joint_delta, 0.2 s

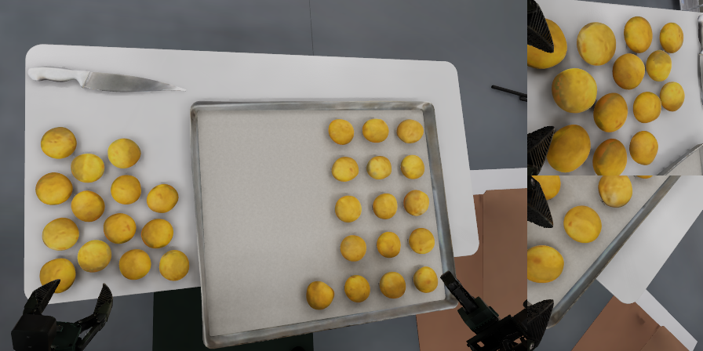R joints 49 -44 -30 -136 -105 24 -70, 267 -459 123, 35 -35 -87, -71 -71 0, 82. L joints 13 100 -49 -120 82 -16 20, 320 400 61, 62 -11 -77, -16 -99 1, 83. Camera 449 196 857, 11 -23 -97, -2 -97 23

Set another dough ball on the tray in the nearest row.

R500500500500500500500501 L496511479554548462462499
